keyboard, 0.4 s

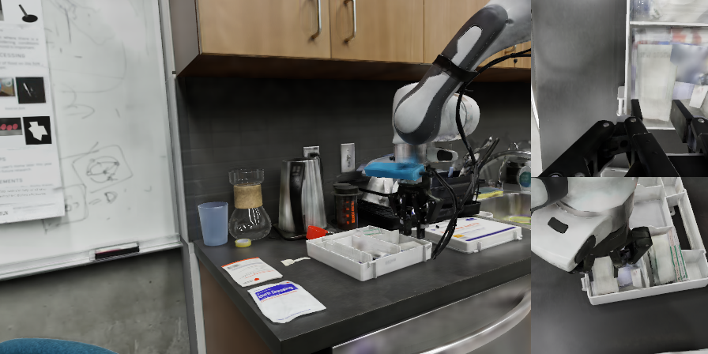R 343 251 792, 0 100 -1, -48 1 88, 34. Camera 317, -1 12 99, 100 6 0

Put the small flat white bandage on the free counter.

> x1
